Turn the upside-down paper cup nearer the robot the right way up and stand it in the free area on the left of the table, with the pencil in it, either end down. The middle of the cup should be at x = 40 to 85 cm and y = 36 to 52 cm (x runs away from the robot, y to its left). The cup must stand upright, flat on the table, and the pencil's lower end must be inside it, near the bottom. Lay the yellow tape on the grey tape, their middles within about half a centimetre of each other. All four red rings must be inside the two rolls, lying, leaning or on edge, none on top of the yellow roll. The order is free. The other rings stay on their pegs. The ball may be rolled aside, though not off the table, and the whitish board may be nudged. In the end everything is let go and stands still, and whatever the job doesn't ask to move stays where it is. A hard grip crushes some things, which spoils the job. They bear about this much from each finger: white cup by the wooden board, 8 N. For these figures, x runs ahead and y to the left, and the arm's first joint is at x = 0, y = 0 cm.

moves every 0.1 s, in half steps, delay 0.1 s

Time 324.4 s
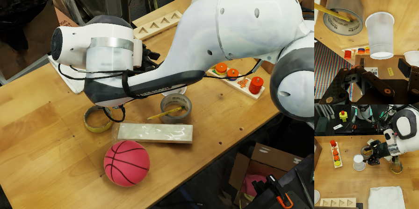C556 R504690405568563537451500587070e557604331

R544564537
R542564532
R529560520500496504500
R518556509500496506500
R506546500500496506500
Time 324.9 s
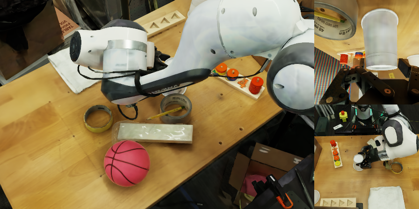C556 R511700412569563536452501588070e558606335

R502536498500496504500
R502530498500496504500
R502530498500496504500
R502528498500496504500
R502528498500496504500
R500514498500496504500
R500498498500496504500
R500478498500496506500
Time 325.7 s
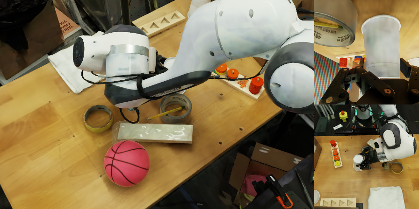C556 R511703412568563537452501588070e558607336

R500460498500496506500
R500432494
R499408490
R487386479
R476370469494498502500
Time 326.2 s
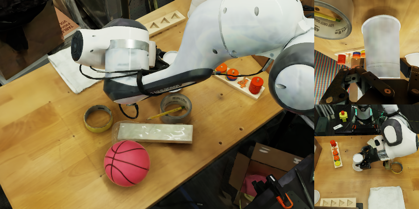C556 R510696414567563539451498587070e559604333

R462362458494498500500
R455362453492498500500
R466404460492500500500
R484444473490500499500
R499478484490500499500
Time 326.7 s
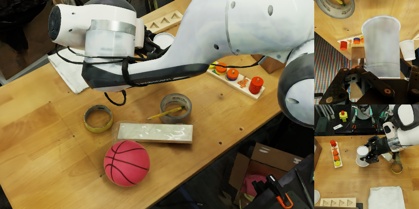C556 R503675409566563541450496587070e558599326

R507492488490500499500
R507494488490502499500
R507494488490502499500
R504494492492500500500
R502494496
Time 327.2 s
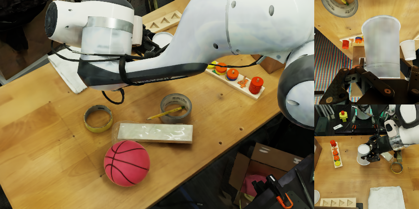C556 R503674408567564539451499587070e557599326

R502496498
R502496498
R500498498
hold
hold
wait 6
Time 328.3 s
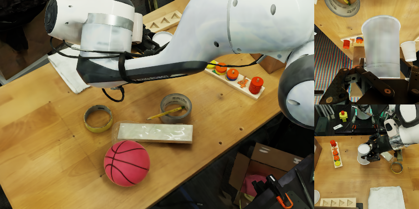C556 R503673407566565538450500587070e558599326

R483510481491498510500
R464518464481494519500
R447524451472490526500
R437526450470486530500
R435528450470484532500
R435530450470484532500
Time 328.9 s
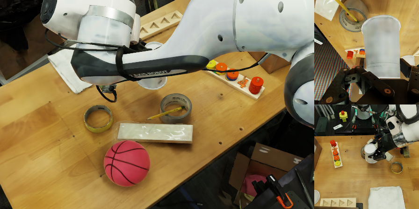C556 R495676399557577529447507585070e559598325

R437534450470486532500
R439534448470486530500
R441536449470486530500
R439536448470486532500
R439534448470486532500
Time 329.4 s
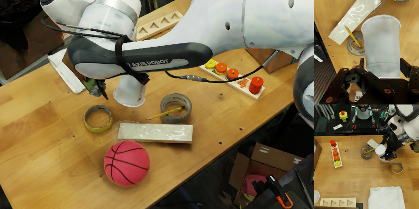C556 R483681388538591515439513578070e562597325

R441534449472486532500
R441534449472486532500
R439536446470488532500
R439536446470488532500
R437538446470488532500
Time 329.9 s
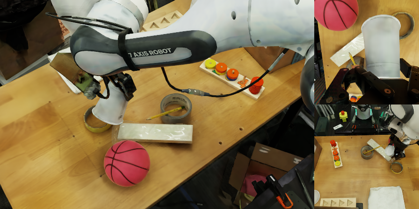C556 R471686377518598498430515570070e564597327

R435540446468488532500
R433542446468488532500
R431542448468490532500
R429542448468490532500
R429540448466490532500
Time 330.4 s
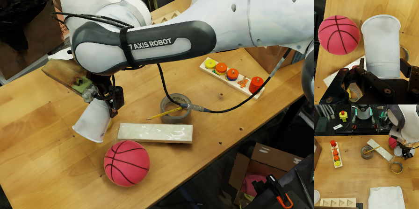C556 R460691366501598479422514561070e565599330

R429540446466490534500
R429540448466490534500
R429540448466490534500
R429540446466490532500
R427538446466492532500
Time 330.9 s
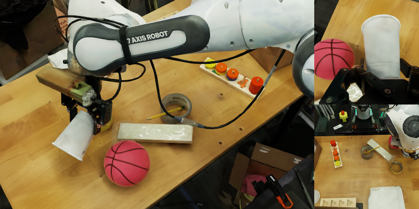C556 R448696355485590458415510551070e565605338

R429542446466492532500
R429546450468494530500
R434556456470494526500
R438564458475496523500
R444568467481498519500
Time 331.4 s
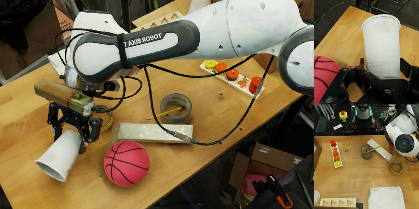C556 R438703344474576441410503544070e563615345

R450568471485500513500
R459560480490502507500
R467550488494502504500
R474540499
R478536503
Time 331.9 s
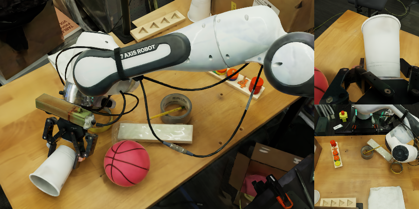C556 R433711338471569434409501541070e561624350

R482530507502504500514
R484528507502504500514
R486526507502504498511
R486526507
R486526507
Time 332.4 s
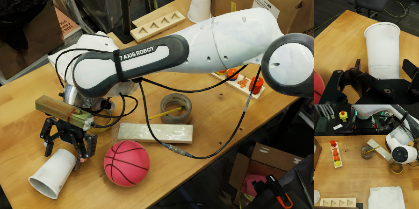C556 R433712337470568434409500541084e560625350

R486526507
R488522505
R490514503
R494506502
hold
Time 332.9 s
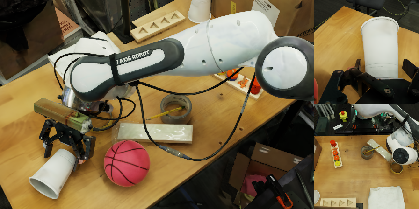C556 R431716338470569435409500542084e558626350

hold
R502486498514500493500
R502476496527500487500
R502468494541500480500
R508464494552500475500
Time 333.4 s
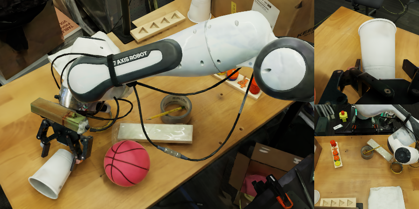C556 R429715338469570436410500543084e557626349

R512466495558500471500
R518472499558502471500
R524482501558502471500
R530492506556502471500
R532498506556502471500
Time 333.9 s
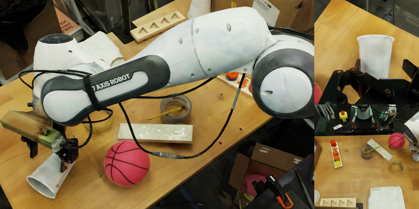C556 R426708336480589458409499542084e550613336

R534502506554502471500
R534502504554502469500
R534500506554502469500
R530498508554502471500
R526494509552502471500
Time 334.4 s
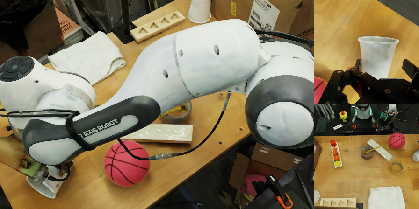C556 R426708334495599491409499543084e543607322

R522494509552502473491
R519494511552502473491
R517496511552502473494
R515496513552502473500
R511498513552502473500
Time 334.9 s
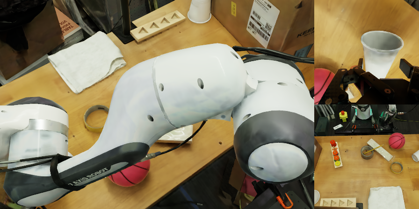C556 R428706333509597522409499542075e536607311

R505502510550502475500
R503508512537502480500
R503512516523502487500
R505512522512502493500
R509510527506504494500
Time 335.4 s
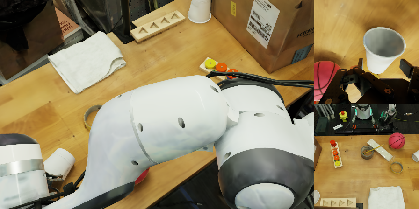C556 R428705331519588543409499542075e530610303

R511508525506502494500
R511510519504502494500
R507512510
R506510504
R502506502
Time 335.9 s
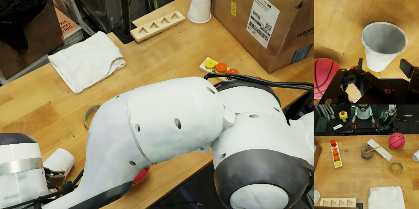C556 R428705334521587545410500543075e529611303

hold
R500498496
R500496496
R500498496
hold
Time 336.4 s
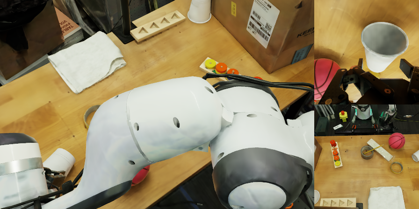C556 R429706334522587545410500543075e529612304

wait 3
R500510502
R500522502500502500500
R498530502
R498536504
R496534504
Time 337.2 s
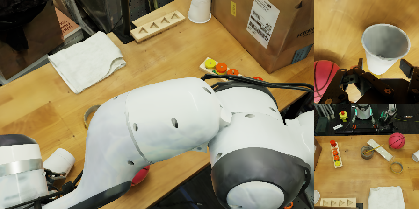C556 R429708334522587544410501544075e528613304

R492530504
R490528503
R488526503
R488524503
R488522503
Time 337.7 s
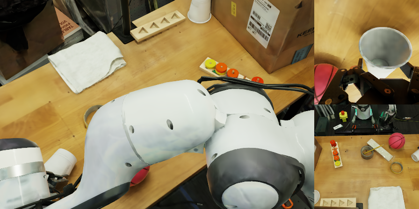C556 R430711334524586544410502545075e527614305

R488506503
R488488503
R488476501491500510500
R488462501481500513500
R490464497467498518500
R494466496457496522500
R500474496451496523500
R506480494450494525500
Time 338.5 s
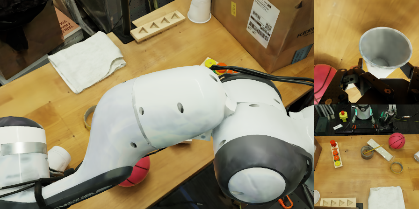C556 R426707335517593531411500546075e531612308

R511486491450494525500
R511488487452494525500
R513490485452494525500
R511490485452496525500
R511492487452496525500
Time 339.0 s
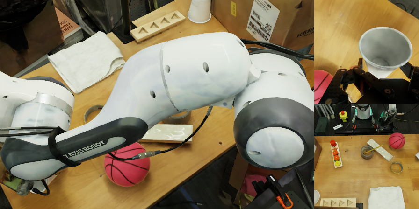C556 R426704335502600500411502545075e539608317

R509492488454496527500
R507496490454496527500
R507498490454498527500
R503502490452498527500
R498506492452500527500
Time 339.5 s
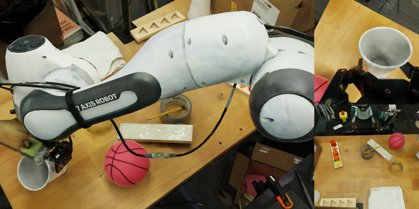C556 R427702333488595470410503544075e547607326

R494508492452500529500
R492510494452500529500
R490510493452502529500
R490510493452502529500
R490508493452502527500
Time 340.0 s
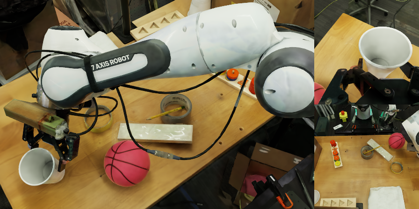C556 R427702333477581446409502542075e552612336

R490506495450502527500
R490504495465502520500
R490502497477502513500
R490500497488500507500
R492496494494500504500
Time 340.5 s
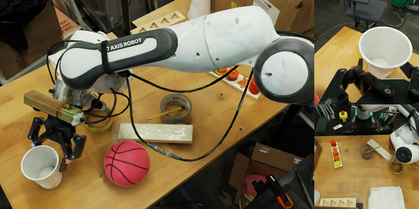C556 R426704333467561428410501543075e556621345

R494496496
R496498498
hold
R500504502
R500506502
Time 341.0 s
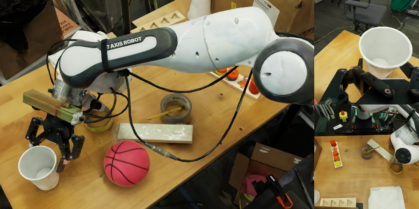C556 R425702332465558427410500543075e556622346

R502506502
R500506502
hold
hold
hold
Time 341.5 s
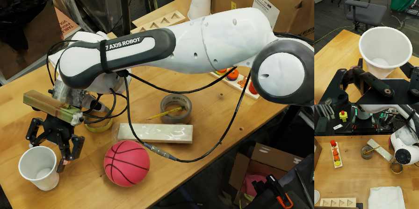C556 R425703332466559427410501543075e555622346

hold
R504498500
R504508500
R504518500
R504522500
R502524498
R500520496498500502500
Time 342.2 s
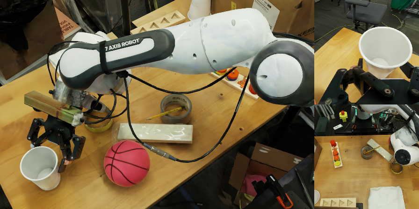C556 R426705332466559427410501543075e555622345

R498518496
R496514496496500502508
R496512494496502502508
R496510494496502502506
R496510494
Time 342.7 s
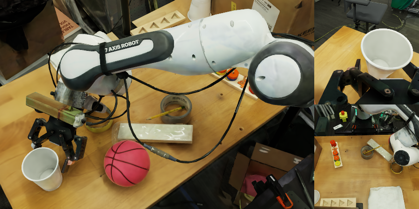C556 R426707333466559427410501543083e554623346

R496510494
R496510494
R496508496
R496506496
R494502498
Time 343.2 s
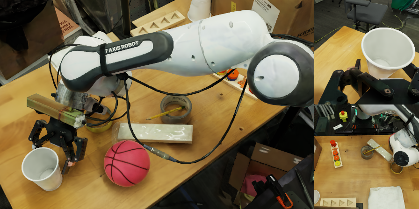C556 R426708332466558426409502542083e554624346

R494498500
R501486512
R509476523
R518466537
R523458549
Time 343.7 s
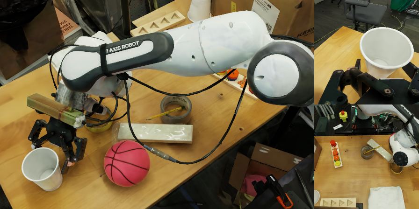C556 R426707333465558426410501543083e555624346

R533438558
R539420562
R537394554
R534376544
R527404526502496496500
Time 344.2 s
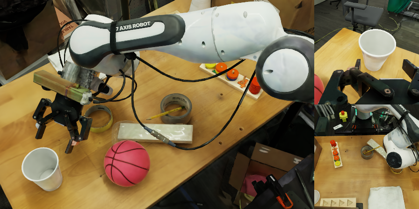C556 R429697343463556426410499544083e558622347

R521440511502496494500
R518474501500498492500
R514490497498498492500
R514496497498500492500
R514496499498500492500
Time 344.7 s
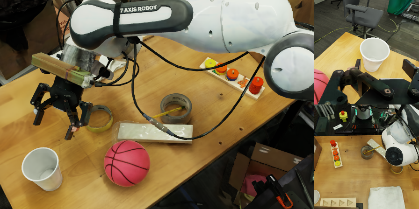C556 R430687346463557427410497543083e560618345

R512496501498500492500
R510496503500500494500
R508496504
R504498506
R502500504
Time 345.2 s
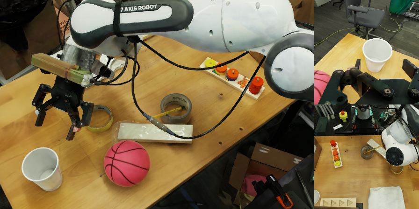C556 R432687345465557426410501543083e560617345

hold
hold
hold
hold
hold
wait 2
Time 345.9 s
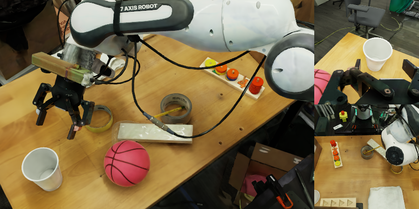C556 R432687346465558426410501543083e560617345

hold
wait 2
R523496511510502493460
R545492519521506485460
R569488526531508480460
R587486523538510474466
